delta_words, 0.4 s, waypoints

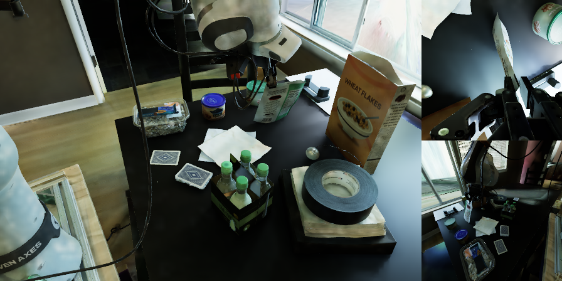R 167 426 751, 26 88 39, -4 -39 92, 15. Camera 621, -2 65 76, 100 3 0

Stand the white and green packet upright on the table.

R left 26 up 6 away 37 tipnear 4 cw 1 close 15
